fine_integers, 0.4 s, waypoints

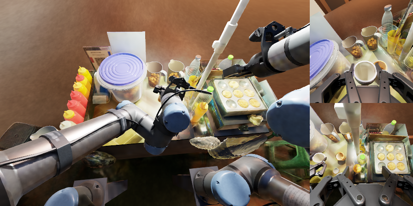R 377 -361 400, 45 -2 -89, 0 -100 2, 88. L 440 -117 249, 79 -9 -61, -33 -90 -30, 56. Camera 73 -6 752, 50 -8 -86, -9 -100 3
37737,-36055,39994,30319,38,7248,8758,44002,-11665,24924,-26306,6682,-13243,5638

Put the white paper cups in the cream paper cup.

37727,-36078,39987,30317,41,7260,8760,47880,-17094,19483,-27069,2352,-17175,5560
